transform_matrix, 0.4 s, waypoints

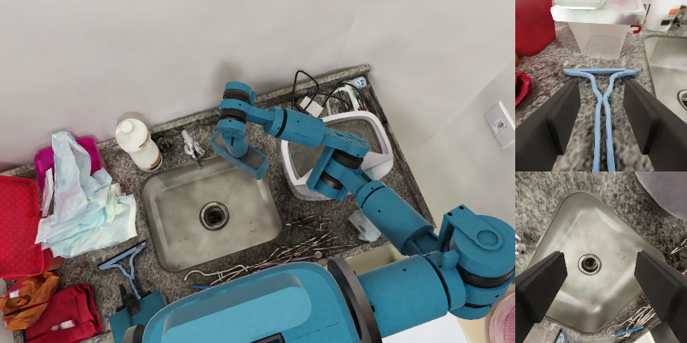R 410 -106 157, 3 -7 -100, -80 -60 2, 59. L 212 282 66, 87 17 -45, 19 -98 -1, 36. Camera 58 -28 1241, 29 -9 -95, -31 -95 0
right matrix: 0.604 -0.796 0.034 0.410 -0.794 -0.604 -0.069 -0.106 0.076 0.015 -0.997 0.157; gripper: 0.059
left matrix: 0.447 0.193 0.873 0.212 0.082 -0.981 0.175 0.282 0.891 -0.007 -0.455 0.066; gripper: 0.036

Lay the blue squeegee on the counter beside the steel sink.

done
